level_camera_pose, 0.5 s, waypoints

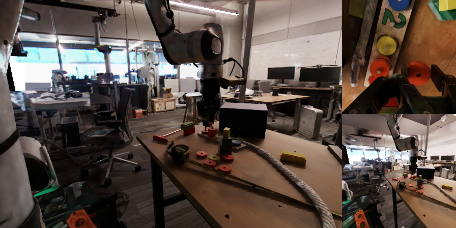R 144 181 652, 1 100 1, -67 1 -74, 35. Camera 269, 0 22 98, 100 2 0
R536545413501600501433501426035

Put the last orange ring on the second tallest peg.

R543548427500600500415500447000
